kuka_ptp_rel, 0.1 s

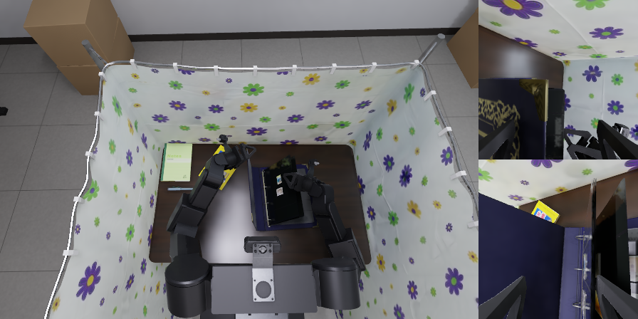R joints -12 26 13 -122 -60 -35 67, 408 -158 221, 58 57 -59, 13 -77 -62, 60. L joints 37 -13 -27 108 86 57 -52, 491 18 285, 46 -76 -46, 4 -50 87, 71. Camera 26 51 1289, 40 1 -92, -1 -100 -1

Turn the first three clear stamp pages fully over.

R: PTP_REL {A1 1.20, A2 1.40, A3 -1.36, A4 3.57, A5 -2.09, A6 4.22, A7 -0.55}
R: GRIP(65.9)
L: PTP_REL {A1 0.02, A2 0.05, A3 -0.03, A4 -0.04, A5 0.00, A6 -0.03, A7 0.01}
